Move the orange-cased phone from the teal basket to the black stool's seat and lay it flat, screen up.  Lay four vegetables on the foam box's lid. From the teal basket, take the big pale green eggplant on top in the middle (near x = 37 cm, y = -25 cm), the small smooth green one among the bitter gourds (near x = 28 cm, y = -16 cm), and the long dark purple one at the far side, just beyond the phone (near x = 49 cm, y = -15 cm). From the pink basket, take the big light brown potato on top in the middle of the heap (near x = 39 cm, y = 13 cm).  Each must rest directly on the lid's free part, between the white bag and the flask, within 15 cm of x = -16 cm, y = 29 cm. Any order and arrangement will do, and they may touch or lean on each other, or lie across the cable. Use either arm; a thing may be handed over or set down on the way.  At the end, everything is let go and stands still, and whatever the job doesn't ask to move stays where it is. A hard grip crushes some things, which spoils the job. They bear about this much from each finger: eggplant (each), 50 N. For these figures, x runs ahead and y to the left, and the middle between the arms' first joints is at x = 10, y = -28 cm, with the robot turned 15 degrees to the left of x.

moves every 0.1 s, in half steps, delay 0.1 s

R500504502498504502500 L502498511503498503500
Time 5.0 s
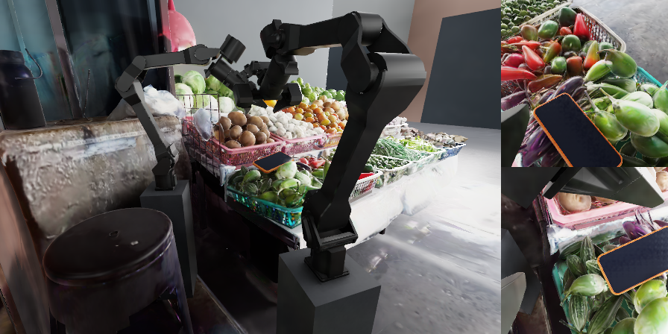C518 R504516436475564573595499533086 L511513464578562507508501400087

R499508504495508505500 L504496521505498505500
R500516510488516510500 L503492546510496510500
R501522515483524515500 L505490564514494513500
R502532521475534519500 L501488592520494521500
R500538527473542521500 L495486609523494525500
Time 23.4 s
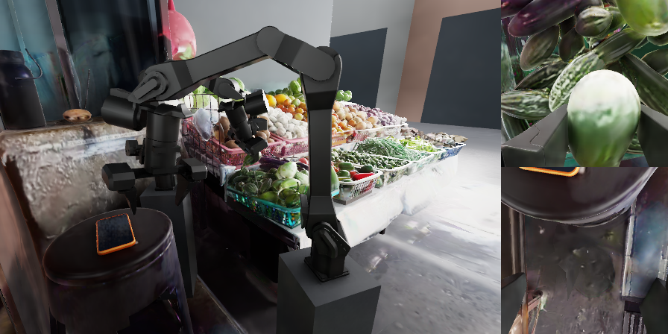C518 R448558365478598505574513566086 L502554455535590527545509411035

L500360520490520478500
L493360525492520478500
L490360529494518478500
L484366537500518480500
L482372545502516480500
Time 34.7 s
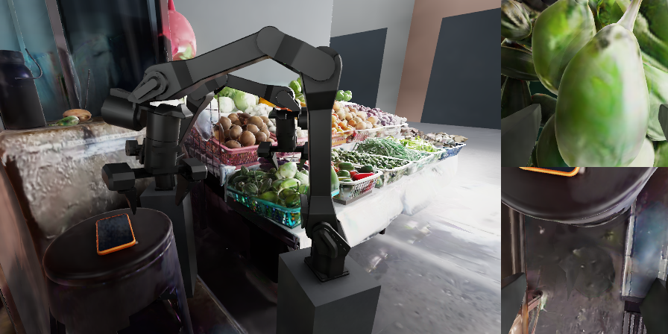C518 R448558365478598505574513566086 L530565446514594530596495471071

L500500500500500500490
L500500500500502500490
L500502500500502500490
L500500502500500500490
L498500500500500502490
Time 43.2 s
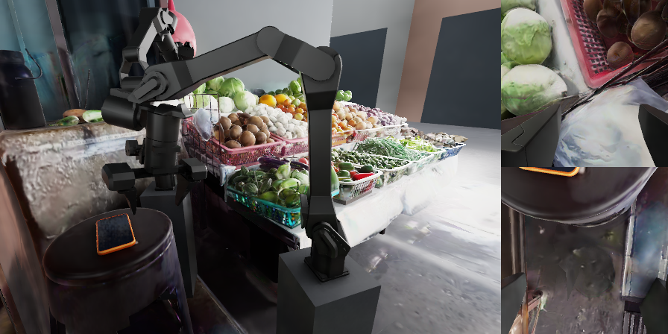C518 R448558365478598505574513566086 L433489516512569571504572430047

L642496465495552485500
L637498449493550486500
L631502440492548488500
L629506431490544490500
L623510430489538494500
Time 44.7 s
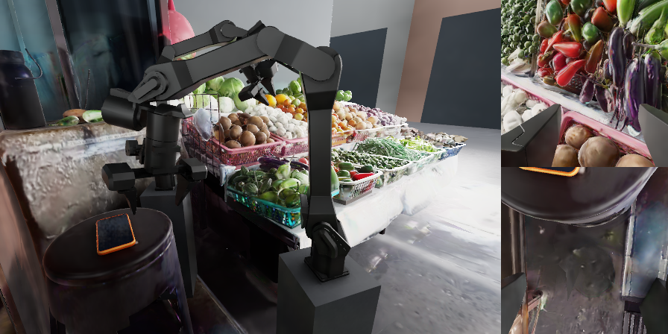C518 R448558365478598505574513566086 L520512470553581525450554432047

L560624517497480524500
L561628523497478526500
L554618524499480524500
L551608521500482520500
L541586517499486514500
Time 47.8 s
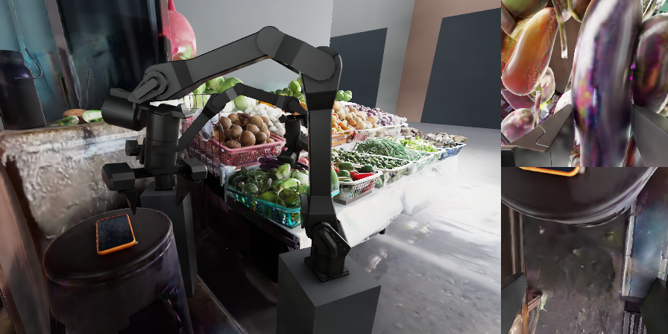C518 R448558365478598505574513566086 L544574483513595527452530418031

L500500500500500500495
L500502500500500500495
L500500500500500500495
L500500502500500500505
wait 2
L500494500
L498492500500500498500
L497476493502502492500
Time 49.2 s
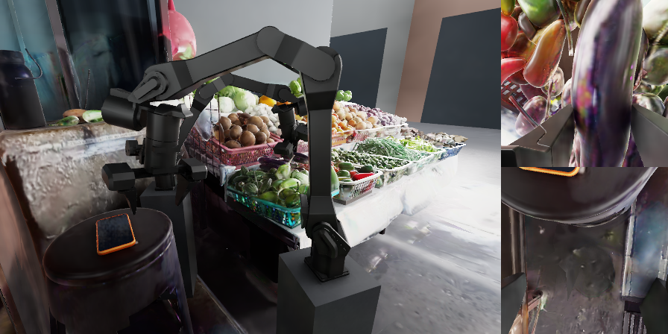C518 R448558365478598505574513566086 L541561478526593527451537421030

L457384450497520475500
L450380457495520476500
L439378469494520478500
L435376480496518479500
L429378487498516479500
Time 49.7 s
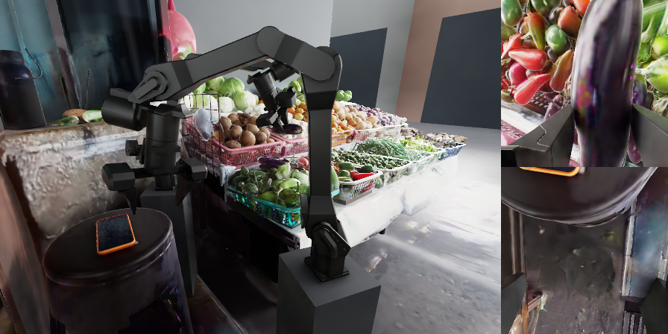C518 R448558365478598505574513566086 L529531468547586518447544427030

L427378495498514479500
L426384511500510480500
L426394521500506482500
L423412543505496485500
L421424557507490487500
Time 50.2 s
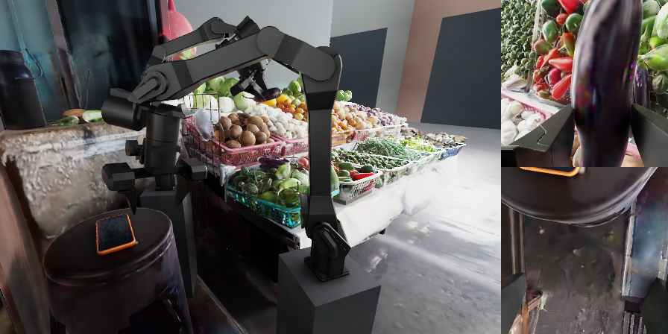C518 R448558365478598505574513566086 L511503470562577514450553431030

L412440575510482490500
L406450586514476493500
L400462587515468495500
L394468586515464497500
L388476583514462501500
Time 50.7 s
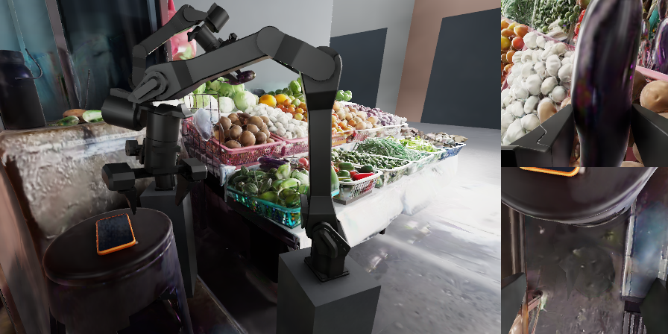C518 R448558365478598505574513566086 L487490491562570534468563429030

L383480581516460503500
L379488570515458507500
L373492567512454509500
L370498556510452512500
L365502547509452514500
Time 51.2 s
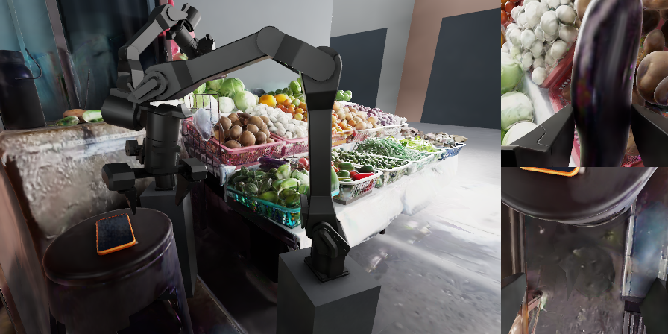C518 R448558365478598505574513566086 L457487510539567562492570429030

L361504530507452516500
L355502518505448517500
L354502502503448517500
L355502490501448516500
L360502474499446516500
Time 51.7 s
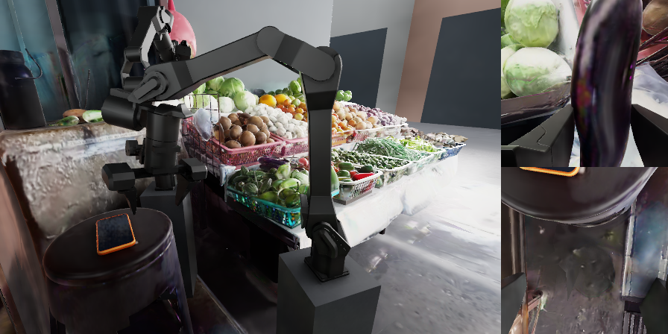C518 R448558365478598505574513566086 L421488516498567574513573433030

L365500463497446516500
L368500446493446515500
L371500434491446514500
L384506420489448512500
L394510410490450510500
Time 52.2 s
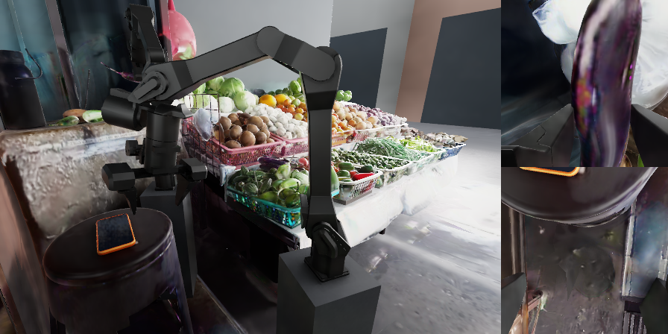C518 R448558365478598505574513566086 L387489504456568559534573440030

L413528410487458501500
L428544413489468494500
L448564426492480482500
L461576434493488476500
L475588454496498469500
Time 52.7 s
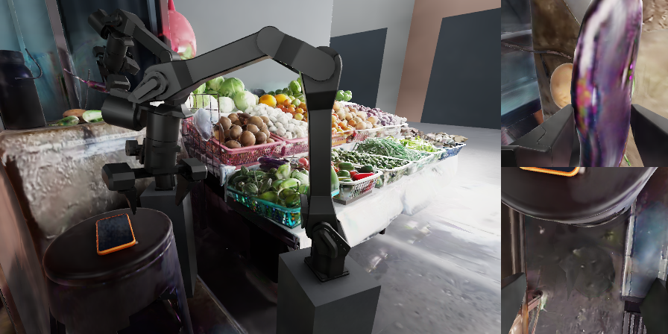C518 R448558365478598505574513566086 L368499483446576536555565447030

L481598465498504463500
L490588479500506463500
L495574487499504467500
L497552493499502475500
L499540496500502480500
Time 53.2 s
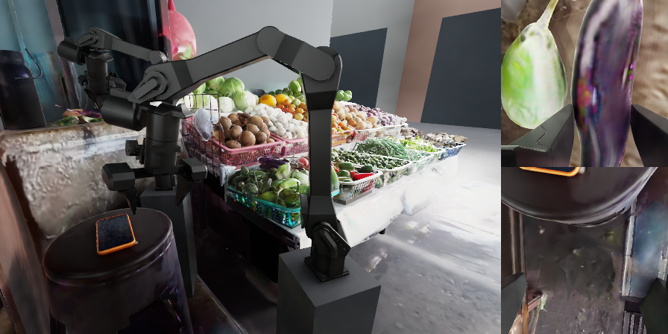C518 R448558365478598505574513566086 L364520476471589535570545444030

L500522500501502488500
L502512500499502494500
L502504500
L502504502
L502504502
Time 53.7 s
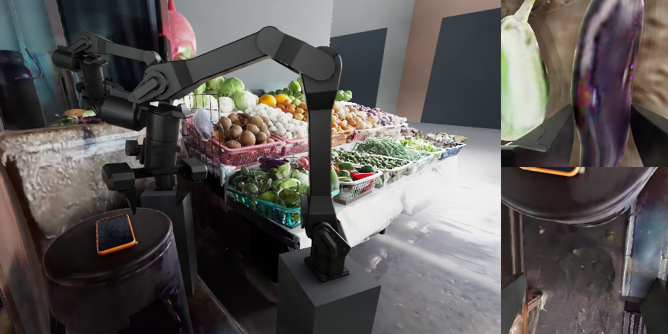C518 R448558365478598505574513566086 L363524476477591535573540444030

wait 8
L502500500500500498520
L502498500500500498520
L502492502502500502511
L500484502503500507500
L503468503503502515500
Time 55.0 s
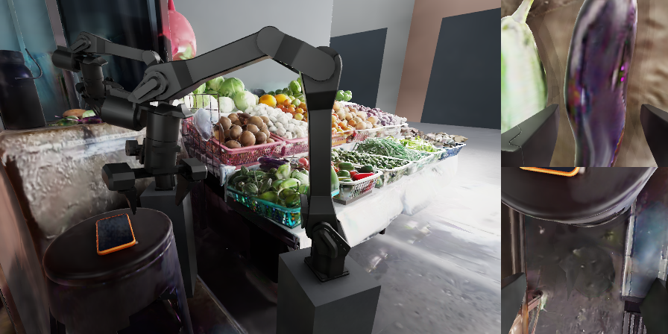C518 R448558365478598505574513566086 L363524476478591535573540444049

L505454505501502523500
L511430517501504533500
L517416528500506539500
L521406535497508542500
L525406538497508542500
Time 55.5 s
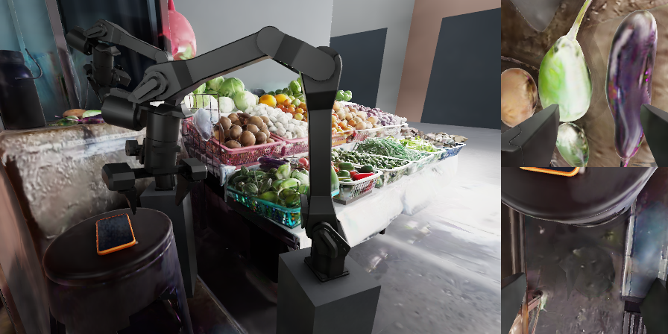C518 R448558365478598505574513566086 L366509480457583537559556442049

L525418536496506536500
L525432536498506530500
L519456526498504520500
L512470519499504512500
L506486509
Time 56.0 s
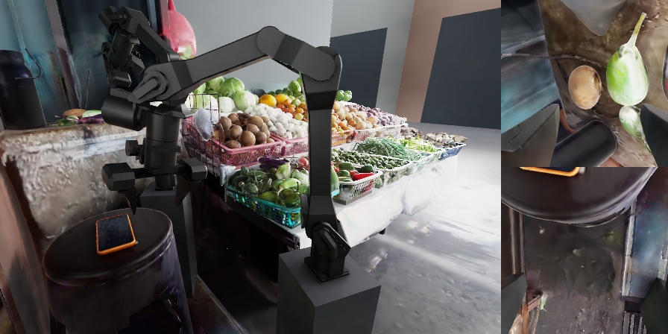C518 R448558365478598505574513566086 L371493488439570537540567437049

L503494503
hold
hold
hold
hold
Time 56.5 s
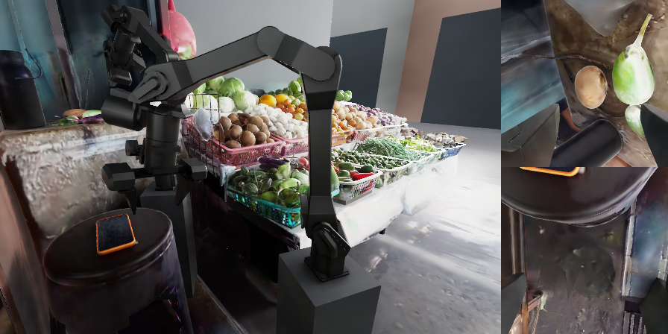C518 R448558365478598505574513566086 L372492488438569537538568437049

hold
hold
hold
hold
hold
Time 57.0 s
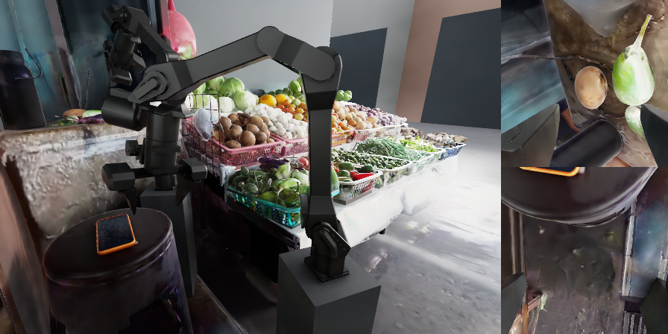C518 R448558365478598505574513566086 L372492488439569538538568437049

hold
hold
hold
hold
hold
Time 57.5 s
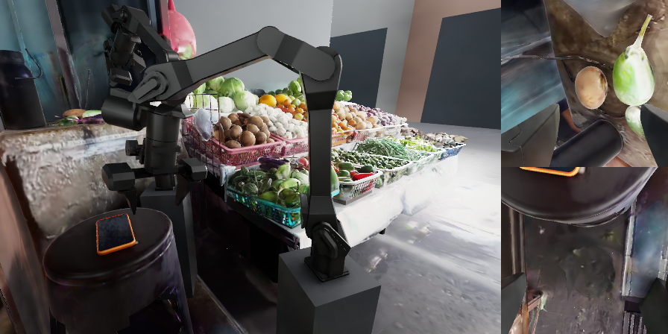C518 R448558365478598505574513566086 L372492489439569538538568437049

done
